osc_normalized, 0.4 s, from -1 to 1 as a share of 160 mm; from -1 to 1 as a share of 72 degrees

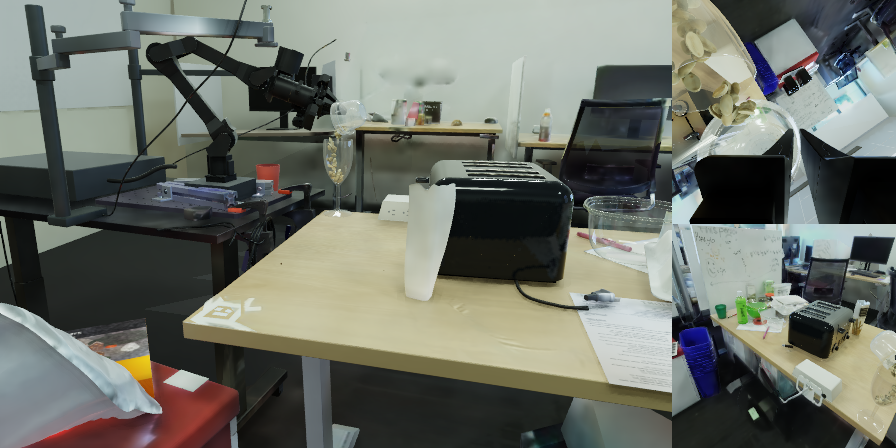R 308 137 281, 88 34 -34, -11 84 54, 4. Camera 783 -1137 338, -35 90 -27, 93 36 0

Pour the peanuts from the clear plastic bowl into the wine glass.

[-0.042, 0.003, -0.019, -0.006, -0.091, 0.006, 1.00]
